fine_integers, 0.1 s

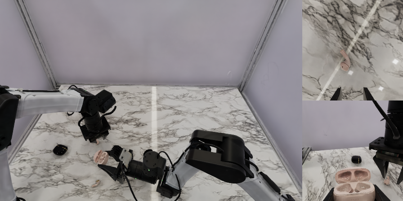R 186 149 92, 27 96 5, 96 -28 8, 49. L 307 202 51, 13 2 -99, 52 -85 5, 30. Camera -158 -6 673, 75 -1 -66, 0 -100 2
18601,14911,9161,-13372,-10943,-14965,4906,30735,20226,5087,29999,8567,2003,2986

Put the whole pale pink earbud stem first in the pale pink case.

18577,14904,8859,-13448,-10967,-14887,3784,32052,22032,4860,30516,9985,3413,2884
